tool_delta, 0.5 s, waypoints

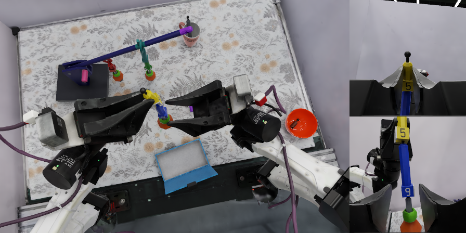R -4 470 98, -82 -58 0, -11 15 98, 43. L -56 371 100, 59 -72 37, 35 -19 -92, 14. Camera 883, 0 98 18, 100 0 0

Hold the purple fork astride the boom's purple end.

R500501487497500501501 L489508480501488494486
